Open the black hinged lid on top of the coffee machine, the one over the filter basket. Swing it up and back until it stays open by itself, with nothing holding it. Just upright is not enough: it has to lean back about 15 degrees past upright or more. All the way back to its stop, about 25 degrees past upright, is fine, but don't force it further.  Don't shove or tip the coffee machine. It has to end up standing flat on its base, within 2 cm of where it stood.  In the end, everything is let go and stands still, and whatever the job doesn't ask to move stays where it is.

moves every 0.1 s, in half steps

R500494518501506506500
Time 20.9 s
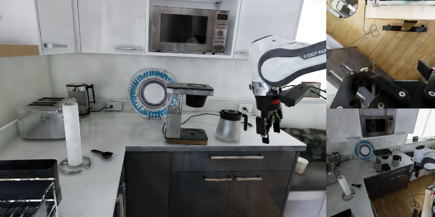C516 R601572411527596498427519434087e646487313

R499490536503512512500
R498482564506520525500
R496474586505528533500
R495474578503526528500
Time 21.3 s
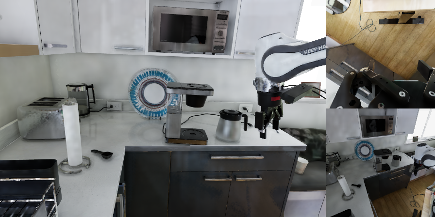C516 R602571419517598499420513441087e646487314

R492472586503528530500
R487470591505528533500
R486474581503526528500
R490472585503528528500
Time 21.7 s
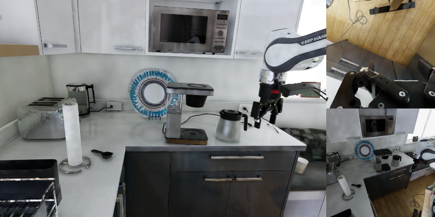C516 R601568430503600500412502452087e645485319

R489470591505528531500
R490474581506526527500
R492472588505528529500
R489470593505530531500
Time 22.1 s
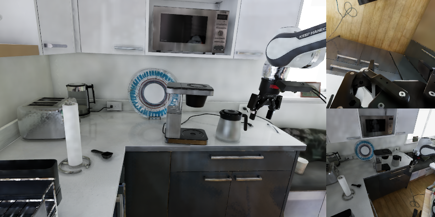C516 R600564440489599504408491463087e644485323

R490472583504526526500
R492472590503528528500
R491470596505530531500
R490474585504526526500
